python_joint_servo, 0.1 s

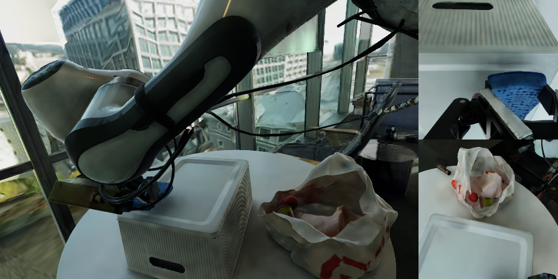R joints 25 43 14 -78 -40 118 108, 666 356 194, 30 -32 -90, 79 61 5, 55. Camera 175 449 498, 80 -50 -34, -56 -82 -11
arm.servo_j([0.443, 0.751, 0.238, -1.358, -0.703, 2.060, 1.881])
arm.gripper.move(0.055)

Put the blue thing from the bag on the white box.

arm.servo_j([0.473, 0.783, 0.209, -1.336, -0.749, 2.062, 1.918])
arm.gripper.move(0.014)
